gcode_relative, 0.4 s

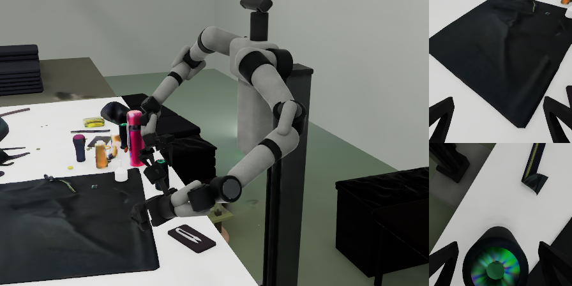R 336 -174 93, -26 43 -87, 86 51 -1, 79. L 518 393 219, 45 -78 -43, -87 -50 0, 89. Base. Camera 735 1529 824, -32 -88 -34, -94 34 0

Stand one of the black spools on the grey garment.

T1 G91 G1 X2.1 Y1.0 Z0.6 A0.6 B-0.5 C0.1 S29.2
T2 G91 G1 X0.0 Y0.0 Z0.0 A0.0 B0.0 C0.0 S90.0
